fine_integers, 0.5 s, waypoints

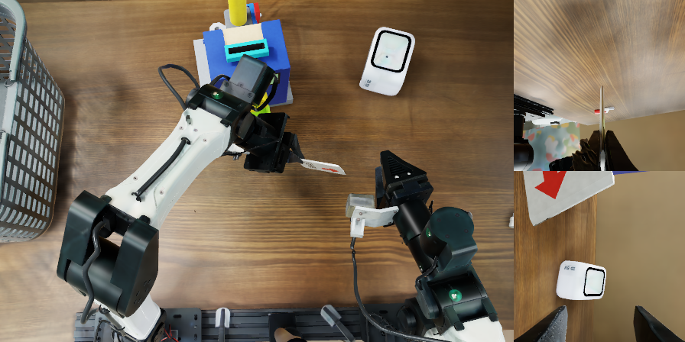R 266 -185 181, 92 25 -29, 29 4 96, 46. L 292 -34 154, -11 -65 -75, 95 -30 12, 3. Camera 44 41 903, 29 0 -96, -2 -100 0
26639,-18468,18130,12978,16287,12431,4551,29181,-3381,15403,20880,14615,-6772,268

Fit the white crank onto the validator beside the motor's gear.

26484,-25466,15130,17556,13415,12320,2024,33024,-10468,18403,21467,10414,-3068,0
